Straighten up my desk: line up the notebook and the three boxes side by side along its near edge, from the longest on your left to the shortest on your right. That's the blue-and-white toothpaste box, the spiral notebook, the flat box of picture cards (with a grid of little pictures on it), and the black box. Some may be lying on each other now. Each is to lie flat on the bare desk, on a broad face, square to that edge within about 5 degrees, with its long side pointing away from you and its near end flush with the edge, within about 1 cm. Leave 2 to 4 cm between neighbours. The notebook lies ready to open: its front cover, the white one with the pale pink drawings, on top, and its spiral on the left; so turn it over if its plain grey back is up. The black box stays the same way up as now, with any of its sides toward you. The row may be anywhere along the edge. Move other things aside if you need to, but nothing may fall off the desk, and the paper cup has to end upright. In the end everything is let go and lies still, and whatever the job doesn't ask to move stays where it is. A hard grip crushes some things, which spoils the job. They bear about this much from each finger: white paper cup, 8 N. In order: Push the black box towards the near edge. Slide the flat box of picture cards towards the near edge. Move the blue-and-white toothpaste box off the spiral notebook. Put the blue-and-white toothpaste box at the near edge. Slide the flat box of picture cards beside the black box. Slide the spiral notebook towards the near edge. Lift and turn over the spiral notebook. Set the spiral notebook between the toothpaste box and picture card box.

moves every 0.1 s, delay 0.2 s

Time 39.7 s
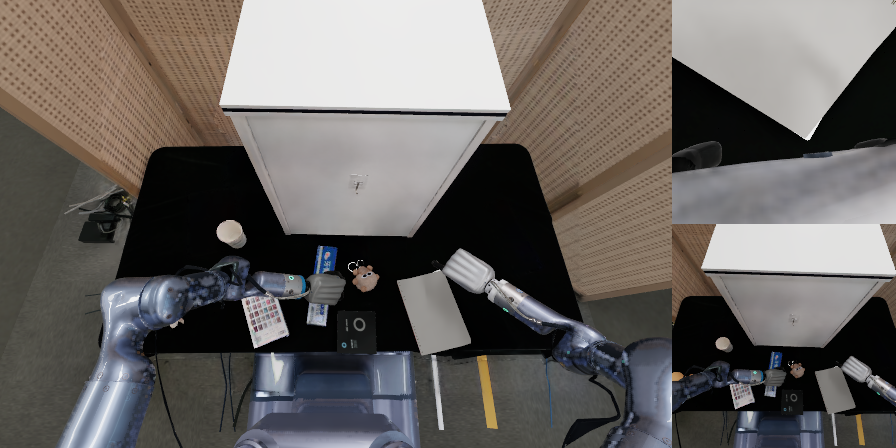C568 R582703292502600498426502567090e605602232 L489716288480590538595527486089e437604261

L499500500500500500481
L499500500500500500481
L499500500500501500481
L500499500500501500481
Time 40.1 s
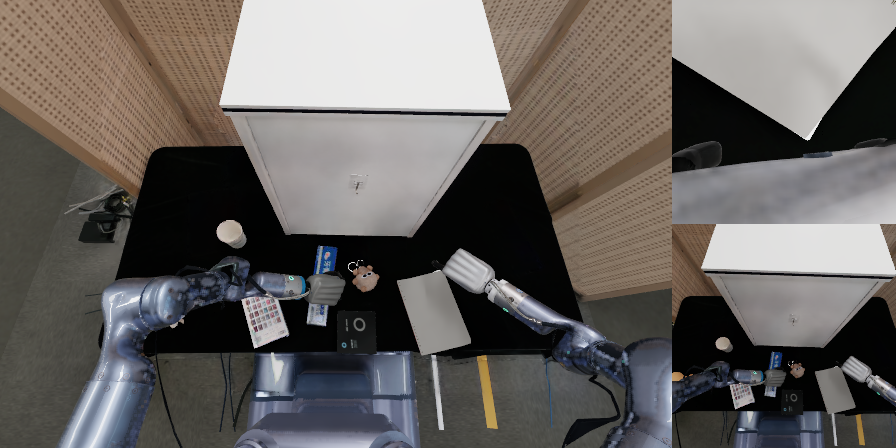C568 R582703292502600498426502567091e605602232 L489717288479590537595527486066e437605261

L500499500500500500481
L501499500500500500481
L501499501500500500491
L501500501500500500491
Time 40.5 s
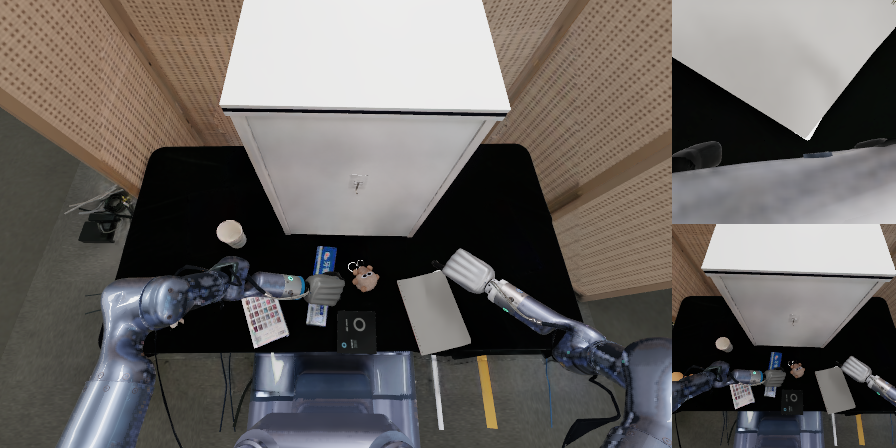C568 R582703292502600498426502567091e605602232 L489717287479590537595527486054e437605261

L500500500500500500491
hold
hold
hold
